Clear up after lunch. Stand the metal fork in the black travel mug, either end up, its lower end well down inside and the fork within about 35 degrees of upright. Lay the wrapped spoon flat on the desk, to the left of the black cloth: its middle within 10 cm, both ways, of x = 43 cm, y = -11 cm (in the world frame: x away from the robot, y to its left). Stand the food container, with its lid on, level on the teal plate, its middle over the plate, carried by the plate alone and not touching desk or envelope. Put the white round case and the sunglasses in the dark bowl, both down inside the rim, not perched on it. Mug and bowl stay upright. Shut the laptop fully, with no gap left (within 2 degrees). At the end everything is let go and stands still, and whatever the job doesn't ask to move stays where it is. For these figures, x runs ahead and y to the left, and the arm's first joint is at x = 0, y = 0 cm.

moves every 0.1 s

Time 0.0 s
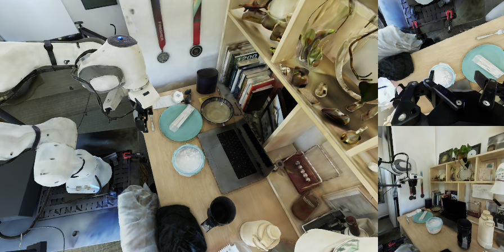C559 R453662347500599488508512599088e340579314

R504511509501495500500
R509522518501489501500
R513532527502484501500
R511527523502487501500
R512529525502486502500
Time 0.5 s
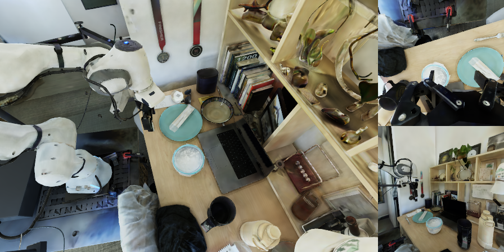C559 R455669352501599489497511599088e346577314

R514529527503484501500
R516533531503482501500
R512525524502486501500
R512527525502486502500
R514528526503484501500
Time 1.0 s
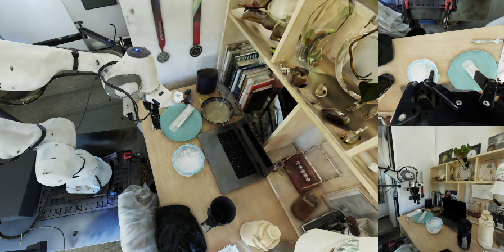C559 R459680361502600491480510597088e357573316

R516532531503482501500
R513524524502486501500
R514526525502486502500
R517527527502484501500
R520530532502482501500
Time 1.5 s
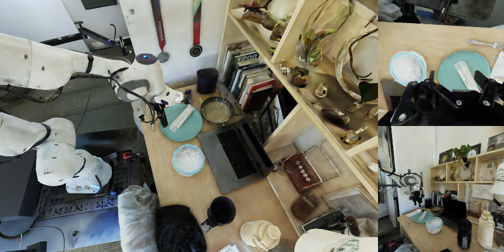C559 R462689368502600493465507593088e367571319

R517523525502486501500
R518525526501485501500
R520527528502484501500
R521531532502481500500
R517524526501485500500
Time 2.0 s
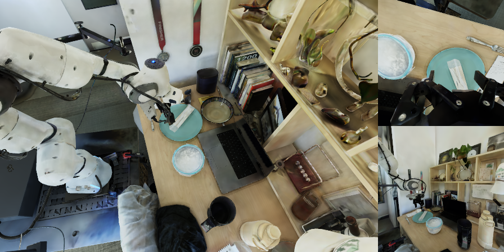C559 R466701378501600496447504585088e382571324

R518526527501485501500
R520527529502484501500
R521529531502483500500
R519524526502486500500
R517523523501487500500
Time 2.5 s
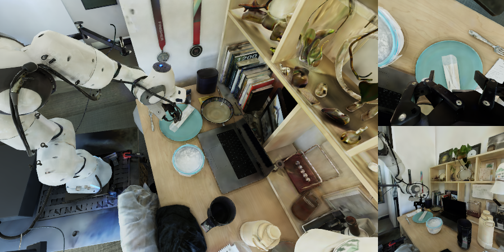C559 R470711386500600498434502575088e396574329

R516519521501488500500
R515516520501489500500
R514514519502490500500
R513511516501491500500
R512509514501492499500
